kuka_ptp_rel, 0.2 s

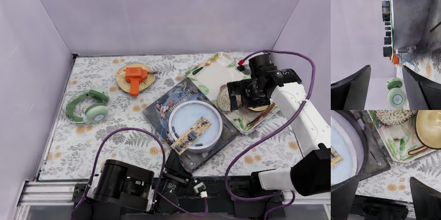R joints 8 79 73 -60 -1 0, 286 -261 180, 40 7 -91, 15 -99 0, 84. L joints -102 118 26 85 -79 84, 118 8 95, 93 -37 -3, -2 2 -100, 52. Camera -127 25 847, 51 2 -86, 0 -100 -2

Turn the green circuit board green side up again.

R: GRIP(84.4)
L: PTP_REL {A1 0.04, A2 0.06, A3 0.08, A4 0.03, A5 0.05, A6 0.00}
L: GRIP(52.2)
